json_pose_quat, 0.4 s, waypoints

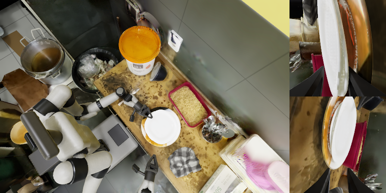R 243 -343 94, 74 53 -41, 34 24 91, 23. L 388 -139 47, 20 -92 -34, -8 33 -94, 33. Camera 253 -237 1101, 18 21 -96, 77 -63 1
{"right": {"position": [0.243, -0.343, 0.094], "rotation": [0.247, 0.385, 0.748, 0.481], "gripper": 0.023}, "left": {"position": [0.388, -0.139, 0.047], "rotation": [0.061, -0.090, 0.813, -0.573], "gripper": 0.033}}

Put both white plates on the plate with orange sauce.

{"right": {"rotation": [0.252, 0.382, 0.746, 0.484], "gripper": 0.024}, "left": {"position": [0.388, -0.139, 0.038], "rotation": [0.044, -0.100, 0.909, -0.402], "gripper": 0.034}}
